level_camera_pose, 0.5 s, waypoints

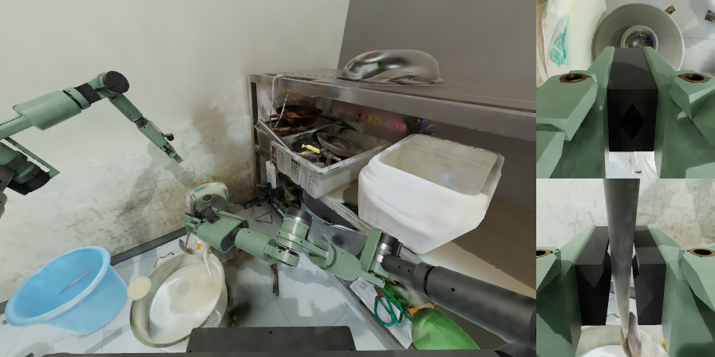R -241 398 368, -81 22 54, 57 8 82, 10. L -411 377 689, 30 92 24, 59 1 -80, 0. Base. Camera 1123, -1 58 81, 100 2 0
R440599342419522554557508582010 L397594422530592524559501420000 B500500500

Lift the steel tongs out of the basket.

R440599342419522554557508582000 L398594422531592524559501419000 B500503505
